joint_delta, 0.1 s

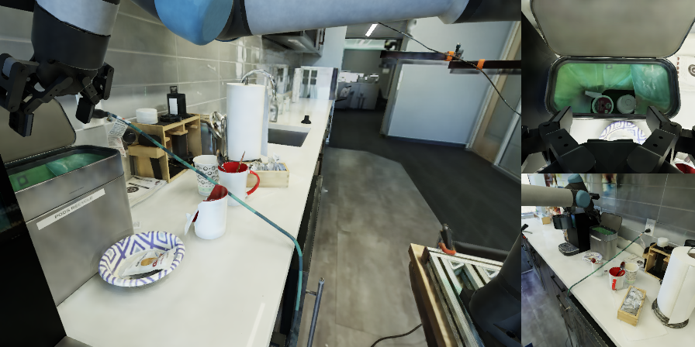R joints -177 -63 69 -126 -90 1, 783 175 293, 49 2 -87, 4 -100 0, 85. Camera 390 449 385, 24 -89 -39, -96 -28 5

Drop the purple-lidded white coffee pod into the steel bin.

R501496503499499501501
